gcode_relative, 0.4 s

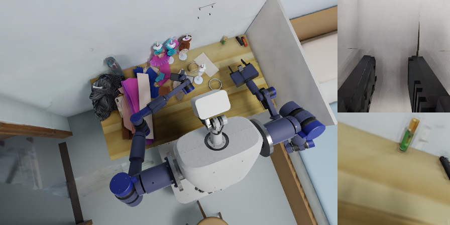R 452 -430 121, 93 0 -36, 10 -95 29, 82. L 519 -74 23, 30 -16 -94, -50 -87 -1, 17. Camera 96 179 1359, 16 -6 -98, -35 -94 0

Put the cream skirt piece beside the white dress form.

T2 G91 G1 X14.4 Y-3.5 Z6.6 A-0.6 B-0.1 C1.1 S16.3
